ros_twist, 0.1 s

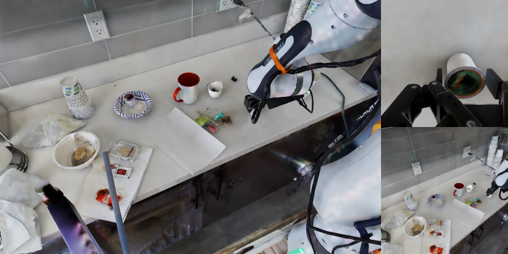R 502 -132 35, 17 0 -99, -1 100 0, 59. Camera -22 374 747, 58 -25 -78, -39 -92 0

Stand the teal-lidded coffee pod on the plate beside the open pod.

twist: {linear: {x: 0.001, y: -0.001, z: 0.006}, angular: {x: 0.00, y: 0.00, z: 0.00}}
gripper: {position: 0.019}
